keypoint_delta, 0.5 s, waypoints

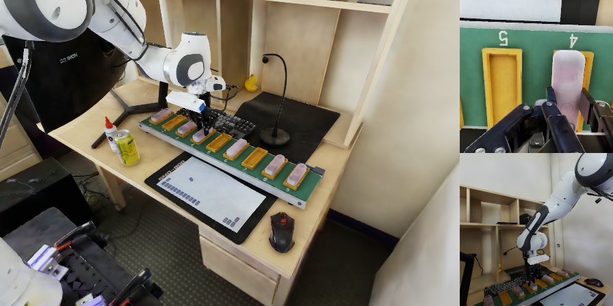R -106 555 799, 0 100 -2, -82 1 57, 29. Camera 632, -1 64 77, 100 1 0

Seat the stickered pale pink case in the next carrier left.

R499509509474500519523499487
